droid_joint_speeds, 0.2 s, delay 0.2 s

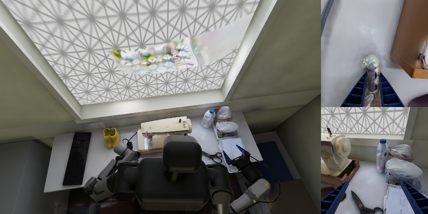R joints 23 -13 -61 -109 74 -83 15, 242 -407 260, 88 39 -28, 40 -92 -2, 101. L joints 6 46 -19 -118 -141 -74 -139, 225 263 25, 13 -12 -98, 33 -93 16, 20. Camera -143 34 1422, 52 3 -85, 3 -100 -2

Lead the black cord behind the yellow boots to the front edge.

[0.00, 0.00, 0.00, 0.00, 0.00, 0.00, 0.00, 0.00, 0.00, 0.00, 0.00, 0.00, 0.00, 0.00, 0.01, 0.56]
